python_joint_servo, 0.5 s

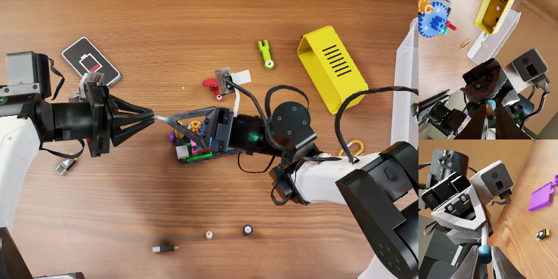R joints 32 105 35 74 -48 66, 285 76 193, 18 98 4, 42 -4 -91, 10. L joints 5 86 55 -45 69 -46, 290 122 199, 19 -92 -34, 56 -18 80, 5. Camera 19 35 906, 31 -2 -95, -1 -100 1
right.servo_j([0.557, 1.835, 0.603, 1.284, -0.831, 1.152])
right.gripper.move(0.010)
left.servo_j([0.093, 1.494, 0.957, -0.788, 1.203, -0.799])
left.gripper.move(0.005)

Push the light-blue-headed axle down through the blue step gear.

right.servo_j([0.557, 1.839, 0.603, 1.284, -0.829, 1.165])
right.gripper.move(0.000)
left.servo_j([0.093, 1.494, 0.957, -0.787, 1.206, -0.800])
left.gripper.move(0.015)
